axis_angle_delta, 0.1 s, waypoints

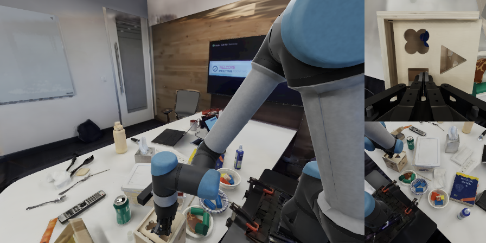R 363 295 145, 0 -1 -100, 20 -98 1, 1. Camera 100 526 684, 61 -71 -36, -75 -66 1

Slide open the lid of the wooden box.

position: 0.8 -3.2 0.0; rotation: 0.19 -0.06 -0.98 1.1; gripper: 0.0
